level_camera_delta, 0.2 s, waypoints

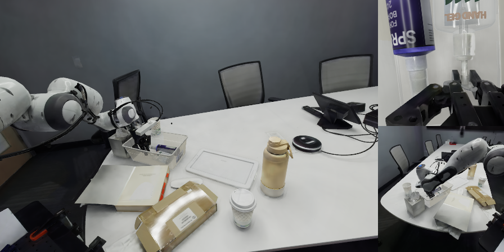R -323 622 892, 20 97 -10, -51 2 -86, 18. Camera 653, -6 47 88, 99 12 0

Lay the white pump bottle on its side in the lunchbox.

R499499500500500499514
